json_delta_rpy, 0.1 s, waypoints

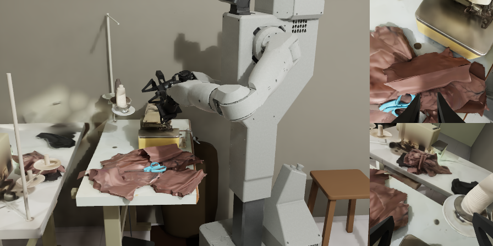R 447 -257 292, 94 -2 -33, 9 -94 33, 89. L 422 -75 221, 13 -54 -83, -97 -22 0, 19. Camera 971 1694 886, -32 -88 -34, -94 35 0

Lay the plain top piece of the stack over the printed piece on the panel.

{"right": {"position": {"x": 1.0, "y": 0.0, "z": 2.0}}, "left": {"position": {"x": -52.5, "y": -16.4, "z": -38.3}, "rotation": {"roll": 1.0, "pitch": 0.3, "yaw": 3.4}, "grip": 0.32}}
